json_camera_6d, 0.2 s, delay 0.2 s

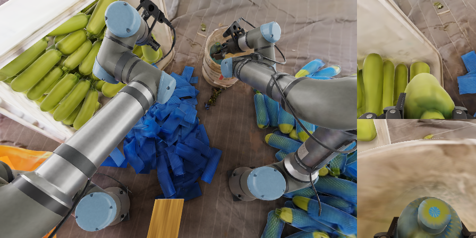R 194 -349 965, -53 -9 85, 60 -74 30, 65. L -119 -314 729, 6 -27 96, 78 62 12, 46. Camera 920, 7 -33 -94
{"right": {"position": [0.194, -0.349, 0.965], "rotation": [-0.601, -0.665, -0.443, 0.602, -0.742, 0.297], "gripper": 0.065}, "left": {"position": [-0.119, -0.314, 0.729], "rotation": [0.628, -0.737, -0.248, 0.775, 0.619, 0.125], "gripper": 0.046}}

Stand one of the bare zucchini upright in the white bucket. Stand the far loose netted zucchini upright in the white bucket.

{"right": {"position": [0.194, -0.349, 0.966], "rotation": [-0.602, -0.665, -0.442, 0.601, -0.742, 0.298], "gripper": 0.079}, "left": {"position": [-0.119, -0.314, 0.729], "rotation": [0.628, -0.737, -0.249, 0.775, 0.619, 0.123], "gripper": 0.009}}
